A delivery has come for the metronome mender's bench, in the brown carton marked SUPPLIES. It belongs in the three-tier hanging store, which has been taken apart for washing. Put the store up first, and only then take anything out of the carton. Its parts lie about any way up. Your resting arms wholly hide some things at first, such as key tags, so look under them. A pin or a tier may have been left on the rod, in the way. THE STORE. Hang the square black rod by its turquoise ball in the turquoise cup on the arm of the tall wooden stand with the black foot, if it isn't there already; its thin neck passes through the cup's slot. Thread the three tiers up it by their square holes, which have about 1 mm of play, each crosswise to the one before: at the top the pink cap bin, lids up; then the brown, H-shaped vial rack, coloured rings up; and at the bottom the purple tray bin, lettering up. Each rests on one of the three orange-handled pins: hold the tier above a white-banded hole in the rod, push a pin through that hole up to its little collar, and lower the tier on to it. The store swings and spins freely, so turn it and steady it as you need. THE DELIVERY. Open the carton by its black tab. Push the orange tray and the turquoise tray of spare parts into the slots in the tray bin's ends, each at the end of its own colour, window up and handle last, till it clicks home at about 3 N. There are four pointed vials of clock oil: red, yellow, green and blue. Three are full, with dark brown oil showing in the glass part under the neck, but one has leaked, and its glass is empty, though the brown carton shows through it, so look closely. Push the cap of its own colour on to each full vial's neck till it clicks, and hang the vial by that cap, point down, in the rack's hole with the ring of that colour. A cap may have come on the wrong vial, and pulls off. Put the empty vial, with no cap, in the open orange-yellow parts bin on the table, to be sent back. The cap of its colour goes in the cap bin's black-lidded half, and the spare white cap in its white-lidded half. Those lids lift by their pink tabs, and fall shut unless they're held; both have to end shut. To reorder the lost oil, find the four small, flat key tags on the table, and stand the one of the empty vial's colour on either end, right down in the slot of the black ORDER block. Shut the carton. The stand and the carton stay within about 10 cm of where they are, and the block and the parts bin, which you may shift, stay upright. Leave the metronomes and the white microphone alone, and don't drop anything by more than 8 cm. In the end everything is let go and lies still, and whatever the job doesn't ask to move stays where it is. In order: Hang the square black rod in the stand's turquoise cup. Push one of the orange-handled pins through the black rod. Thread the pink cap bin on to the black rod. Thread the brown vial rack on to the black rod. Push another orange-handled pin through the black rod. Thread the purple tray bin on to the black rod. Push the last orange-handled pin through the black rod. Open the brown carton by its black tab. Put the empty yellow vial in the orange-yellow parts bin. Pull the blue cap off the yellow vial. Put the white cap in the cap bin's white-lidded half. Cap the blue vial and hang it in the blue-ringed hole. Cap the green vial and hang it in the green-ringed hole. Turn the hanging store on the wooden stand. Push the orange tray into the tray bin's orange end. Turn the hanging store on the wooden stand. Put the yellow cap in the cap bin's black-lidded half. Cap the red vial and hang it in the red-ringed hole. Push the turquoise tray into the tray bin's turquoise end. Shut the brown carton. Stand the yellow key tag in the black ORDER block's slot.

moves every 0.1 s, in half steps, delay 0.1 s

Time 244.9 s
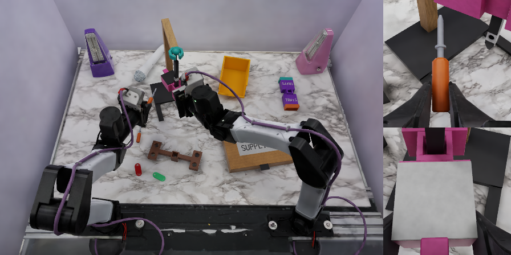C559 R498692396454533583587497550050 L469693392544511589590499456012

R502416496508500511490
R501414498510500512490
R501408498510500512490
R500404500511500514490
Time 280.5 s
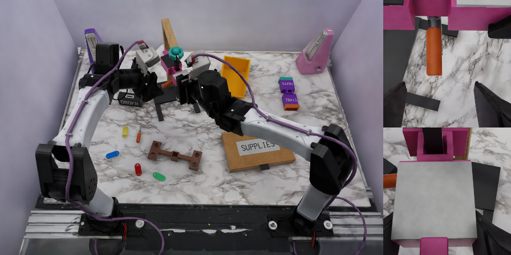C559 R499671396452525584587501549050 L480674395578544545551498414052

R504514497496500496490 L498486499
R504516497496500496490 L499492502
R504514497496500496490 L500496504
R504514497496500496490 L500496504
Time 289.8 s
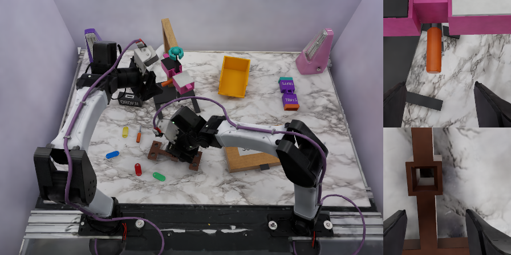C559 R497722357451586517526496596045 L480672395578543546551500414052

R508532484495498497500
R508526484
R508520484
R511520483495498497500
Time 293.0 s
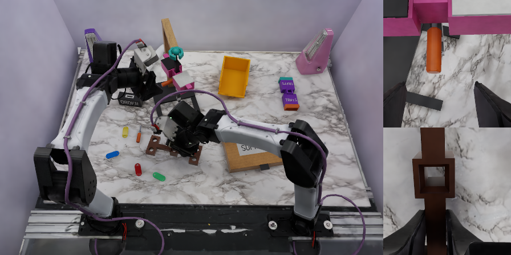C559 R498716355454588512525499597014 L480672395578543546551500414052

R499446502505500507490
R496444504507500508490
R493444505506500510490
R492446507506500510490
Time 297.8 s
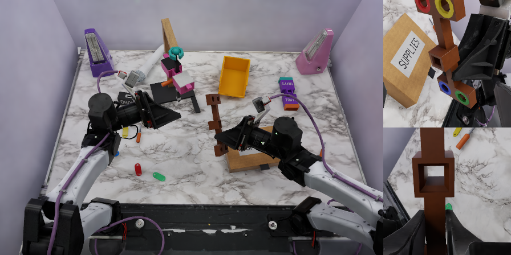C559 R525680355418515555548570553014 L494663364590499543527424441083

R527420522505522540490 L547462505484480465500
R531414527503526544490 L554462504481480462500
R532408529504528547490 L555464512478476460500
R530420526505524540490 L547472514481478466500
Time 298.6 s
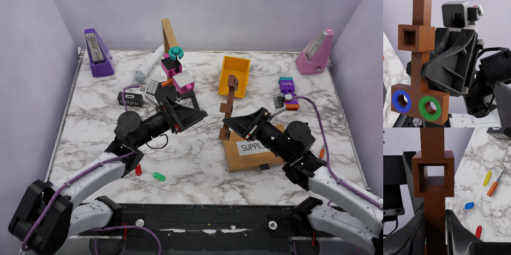C559 R531668362429497570534586539014 L514659359585484550507409460083

R537374543506530550490 L555432512482474451500
R534376539507528548490 L540436513487478458500
R530384533510524543490 L516442517495480469500
R525402521510518534490 L486440529503480477500
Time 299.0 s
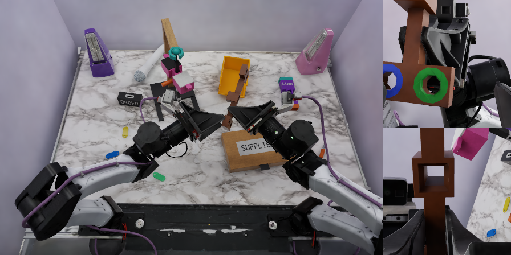C559 R534660366439489578525591532014 L525658356581480555496405470083

R522414518510514529490 L481442524507484481500
R520416514509512527490 L487452518507488486500
R518416513510512525490 L488454516508490488500
R515420510511510523490 L488456516507490490500
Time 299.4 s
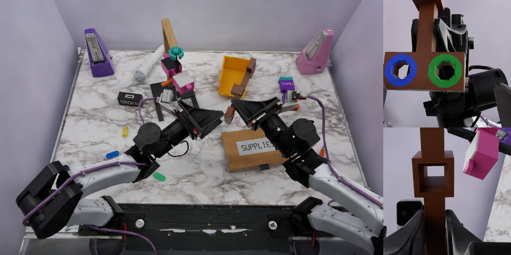C559 R536656369445486582519594529014 L524657357578477558494405470083

R513428506513508520490 L488456516507490490500
R510436503513506515490 L489460513506492492500
R509438500513504513490 L492472507505494494500
R507438499513502513490 L495486502
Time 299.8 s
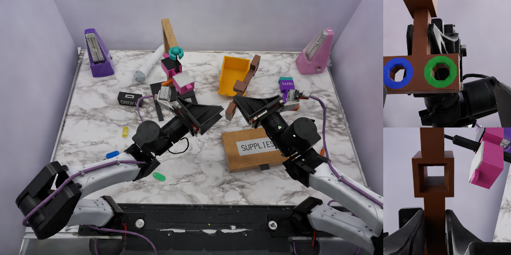C559 R537654370448485584517595528014 L523653359576473560492406468083

R505438498513502513490 L497496501
R505444498514502512490
R505460498510502507490
R504482497504500504490
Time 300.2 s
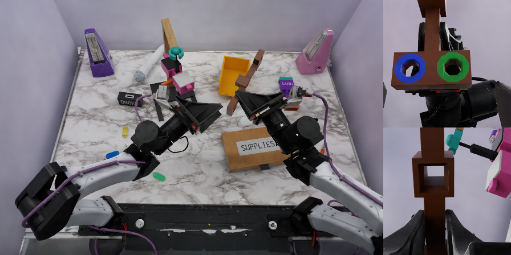C559 R538648370450478584513594532014 L523651359574472561491406467083

hold
hold
R500504500
R500504500
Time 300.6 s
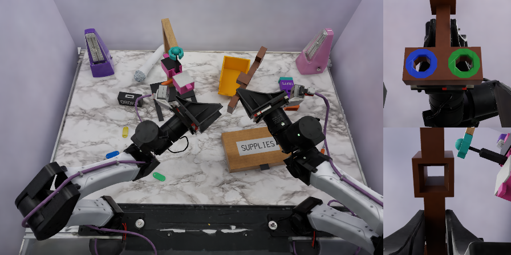C559 R538646370450476584511594533014 L523651359574472561491406466083

R500504500
R500504500
R500504500
R500504500
R500504500
R500504500
R498504499
R498504499
R498504499
R500504500
R500504500
R500504500
R500504500
R500504500 L516500499
R500504500 L530496499501500498500
R500504500 L531496500
L538494503
L533488505
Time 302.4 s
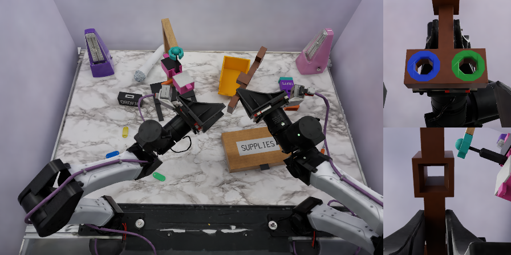C559 R538646370450476584511594533014 L525652360574472561492406467083

L531482504
L526484502
L523488503
L522490504
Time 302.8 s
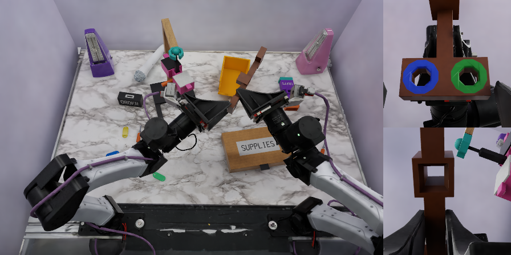C559 R538646370450476584511594533014 L528651361574472561492406466083

L524490505
L524488505500502496500
L522490504
L518492500
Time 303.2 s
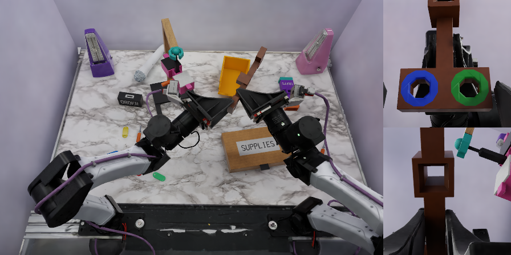C559 R538646370450477584511594533014 L530650363574472561492406466083

L515492496
L512492495
L512492495
L512492495
L512492495
L512494495
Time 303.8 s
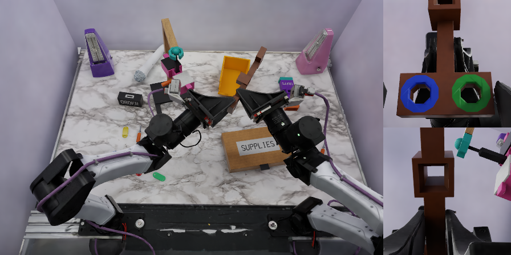C559 R538646370450477584511594533014 L531649363574471561492406466083

L506496496
hold
hold
hold
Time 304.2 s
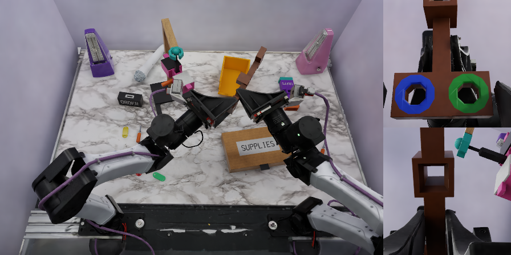C559 R538646370450477583511594533014 L532649363574471561491407466083

L500500500498502499474
L500500500500502500474
L500500500500502500481
L500500500500500500489
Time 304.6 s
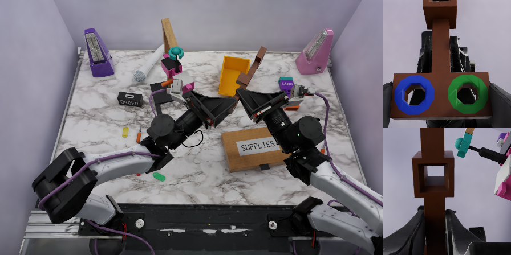C559 R538646370450476583511594533014 L532649363574470561490406466070

L499500502500500500488
L500500500500500500488
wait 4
R500502500500500500537
R500502500500500500537
R500502500500500500532
hold
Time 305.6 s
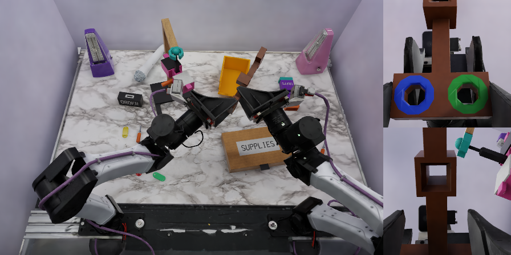C559 R538646370450476583511594533049 L532649363574471561490406467070

hold
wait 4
R510520480497500496500
R522540460495500493500
R525544454495500493500
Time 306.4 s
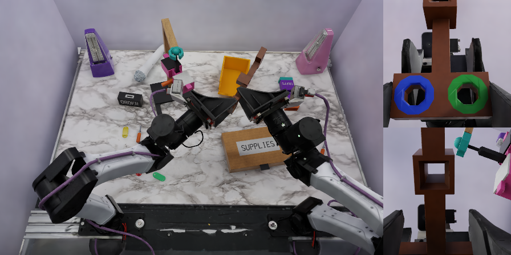C559 R539648369450477584511594533049 L532649363574471561490406467070

R537544456494502486500
R542550465490504479500
R557562479483510467500
R570564490480516459500
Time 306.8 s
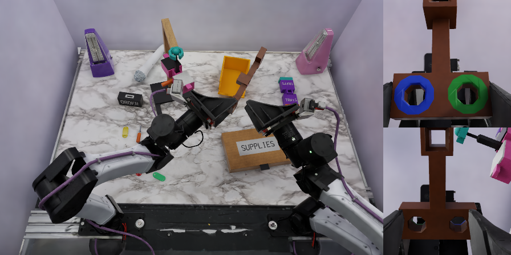C559 R545649361450476583512593534049 L532649363574471561490406467070

R571578502475516452500
R567590504469516449500
R544574502472508457500
R543568495473506460500
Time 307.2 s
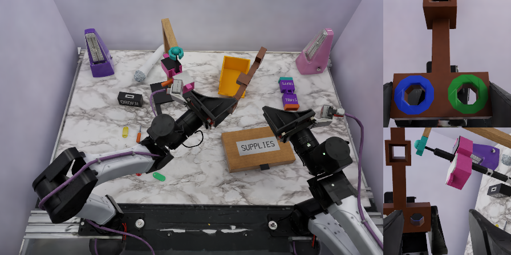C559 R559657361458490590531592525049 L532649363574471561490406467070

R547562490476506459500
R541546489481504466500
R551546492482508464500
R550548489481506462500
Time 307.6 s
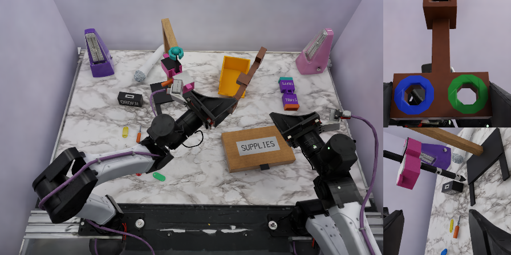C559 R567667361464506593546588512049 L532649363574471561490406467070

R543540490485504468500
R551542492484506465500
R549546491480506463500
R542540492483504467500
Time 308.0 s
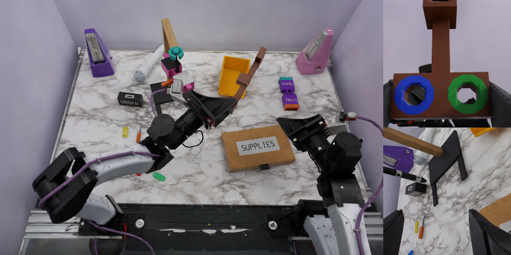C559 R575674361472518594559581502049 L532649363574471561490406467070

R552544495481506466500
R557550493478508462500
R550538494483506467500
R551542492481506466500
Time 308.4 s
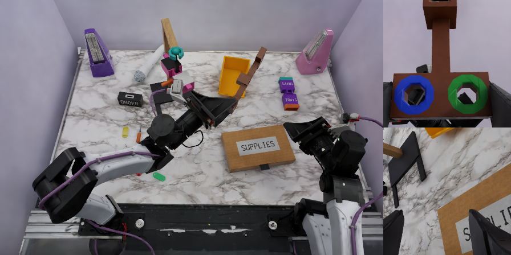C559 R584682361481530594569572491049 L532649363574471561490406467070

R553544493482506464500
R555542494483508467500
R563548495482512464500
R570556494478514462500
